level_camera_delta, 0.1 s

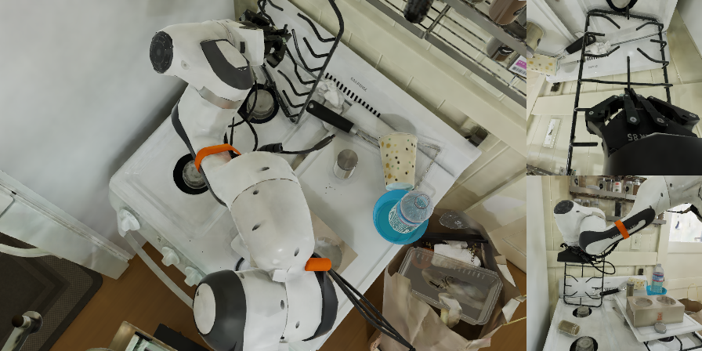R 41 1247 603, 61 67 41, -54 -2 84, 8. Camera 1512, 0 97 24, 100 0 0

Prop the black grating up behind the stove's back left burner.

R504513513496501511492
